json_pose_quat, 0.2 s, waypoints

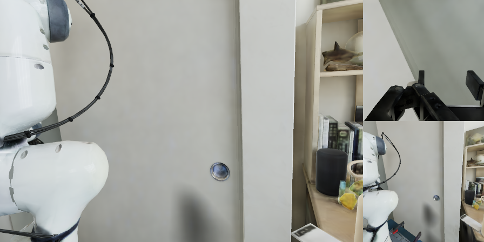R 289 587 243, 64 42 -65, -14 89 44, 61. Camera -150 -413 481, 83 53 -17, 53 -85 -7
{"arm": {"position": [0.289, 0.587, 0.243], "rotation": [0.347, 0.015, 0.908, 0.235], "gripper": 0.061}}

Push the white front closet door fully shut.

{"arm": {"position": [0.276, 0.576, 0.252], "rotation": [0.352, 0.023, 0.906, 0.234], "gripper": 0.089}}
